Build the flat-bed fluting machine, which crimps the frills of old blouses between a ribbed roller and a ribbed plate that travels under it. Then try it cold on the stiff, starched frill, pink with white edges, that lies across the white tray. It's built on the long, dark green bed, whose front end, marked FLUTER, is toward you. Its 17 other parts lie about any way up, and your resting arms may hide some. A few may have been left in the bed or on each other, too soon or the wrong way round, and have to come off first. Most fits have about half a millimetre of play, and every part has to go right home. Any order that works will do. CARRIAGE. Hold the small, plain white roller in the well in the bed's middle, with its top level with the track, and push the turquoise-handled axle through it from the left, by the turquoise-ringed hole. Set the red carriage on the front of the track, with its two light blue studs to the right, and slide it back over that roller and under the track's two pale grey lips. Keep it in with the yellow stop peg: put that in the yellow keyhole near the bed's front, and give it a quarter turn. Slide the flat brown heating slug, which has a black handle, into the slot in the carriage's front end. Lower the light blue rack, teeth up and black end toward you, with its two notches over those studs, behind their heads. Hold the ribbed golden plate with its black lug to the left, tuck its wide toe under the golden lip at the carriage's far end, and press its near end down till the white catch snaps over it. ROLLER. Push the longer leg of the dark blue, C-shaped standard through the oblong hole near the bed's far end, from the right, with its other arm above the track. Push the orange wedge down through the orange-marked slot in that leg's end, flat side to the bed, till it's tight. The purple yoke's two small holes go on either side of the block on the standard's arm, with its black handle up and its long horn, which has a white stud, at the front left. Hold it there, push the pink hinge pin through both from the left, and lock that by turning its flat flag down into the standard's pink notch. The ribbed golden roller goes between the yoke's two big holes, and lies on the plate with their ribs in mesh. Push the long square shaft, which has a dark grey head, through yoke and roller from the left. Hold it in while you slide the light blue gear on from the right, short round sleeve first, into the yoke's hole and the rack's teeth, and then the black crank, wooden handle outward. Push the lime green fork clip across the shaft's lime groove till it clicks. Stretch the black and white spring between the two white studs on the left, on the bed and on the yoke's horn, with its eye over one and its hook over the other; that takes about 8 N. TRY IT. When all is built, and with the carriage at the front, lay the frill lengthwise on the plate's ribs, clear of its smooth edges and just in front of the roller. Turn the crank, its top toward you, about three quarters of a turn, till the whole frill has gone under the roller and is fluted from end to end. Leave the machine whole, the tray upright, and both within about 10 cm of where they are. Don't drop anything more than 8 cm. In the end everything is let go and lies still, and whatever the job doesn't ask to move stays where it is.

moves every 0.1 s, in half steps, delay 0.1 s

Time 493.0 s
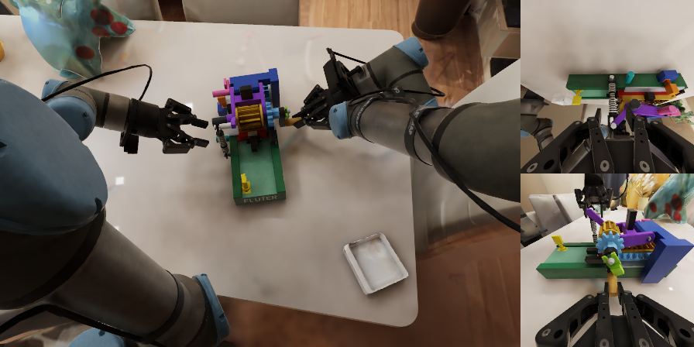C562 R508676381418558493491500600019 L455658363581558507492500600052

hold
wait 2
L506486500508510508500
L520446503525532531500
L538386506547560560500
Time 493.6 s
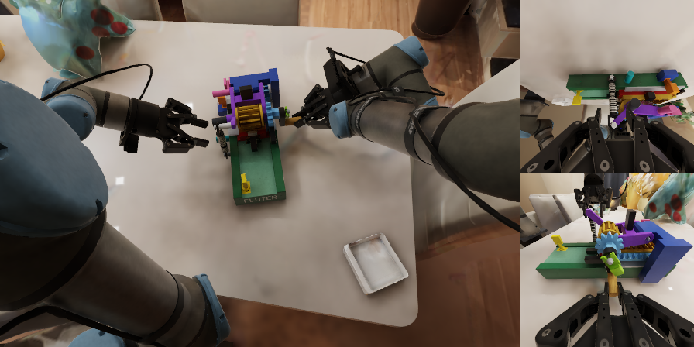C562 R508676381418557493491500600019 L455657363581559506492500600052

L550322506564576581500
L554280500572578583500
L550276492569564571500
L537332488548542548500
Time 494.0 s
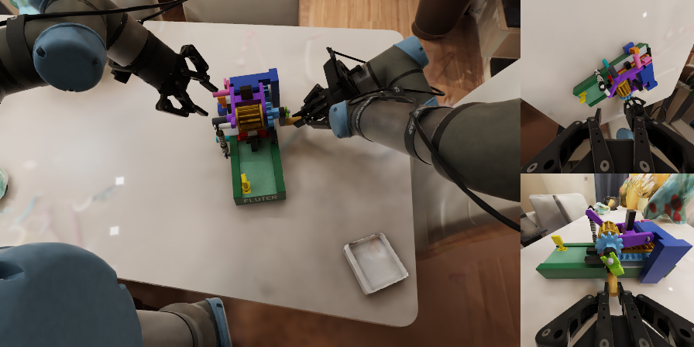C562 R508676381418557493491500600019 L463631364550586504539473588052

L518416491523518523500
L506478496506506506500
hold
hold
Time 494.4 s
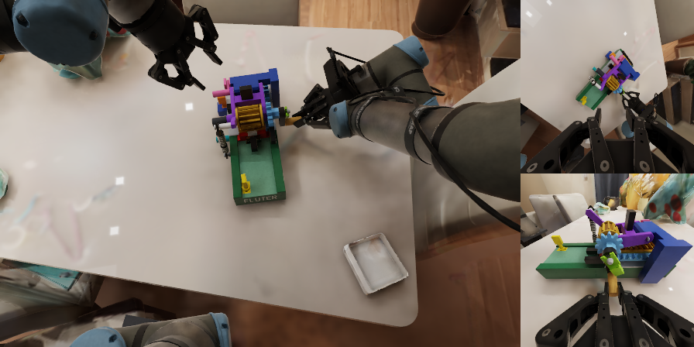C562 R508676381418557493491500600019 L467610363533593516561466572052

hold
hold
L500508500502500502500
L504528500506504506500
L508558500509512512500
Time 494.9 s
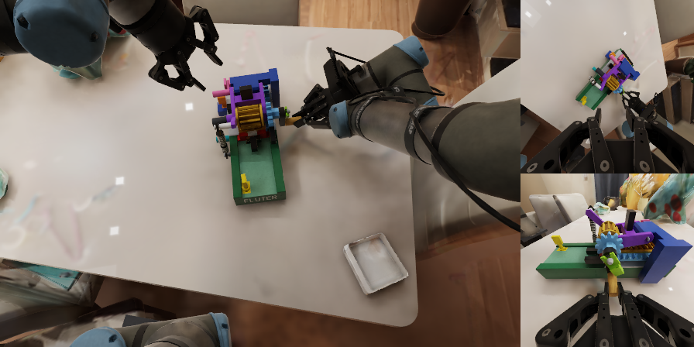C562 R508676381418557493491500600019 L467611362533593516561466572052

L516584499513518519500
L518602495517522523500
L523612487519522525500
L521614479521524525500
